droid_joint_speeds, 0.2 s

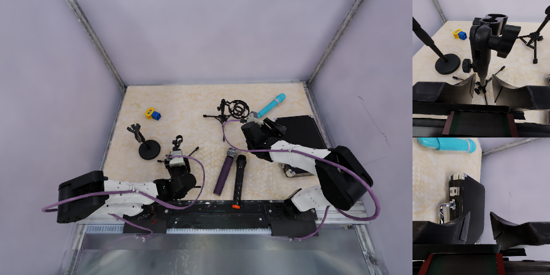R joints 35 84 40 -3 66 -28, 322 -279 139, 75 -58 -32, 7 -41 91, 51. L joints -71 67 10 20 -74 -35, 216 172 90, 98 11 -18, 11 -99 -1, 45. Camera -109 18 862, 49 4 -87, 1 -100 -4

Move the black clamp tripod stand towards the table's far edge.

[0.06, -0.86, -0.74, 0.35, -0.26, -0.18, 0.44, 0.00, 0.00, 0.00, 0.00, 0.00, 0.00, 0.51]
